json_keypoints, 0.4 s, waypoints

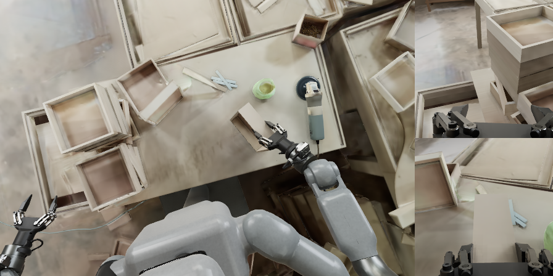R 275 -373 225, 70 32 -64, 34 -93 -10, 56. L 291 455 320, 76 -31 -57, -38 -93 0, 89. Camera 268 -152 1215, 3 -1 -100, -33 -94 0
{"right": {"points": [191.0, -411.7, 301.5, 261.6, -337.4, 228.3, 287.7, -408.4, 220.9]}, "left": {"points": [200.3, 491.4, 389.2, 270.9, 403.9, 320.1, 311.9, 505.4, 320.3]}}

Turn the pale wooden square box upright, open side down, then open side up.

{"right": {"points": [183.5, -422.3, 280.6, 262.4, -344.6, 226.5, 271.8, -393.2, 199.7]}}
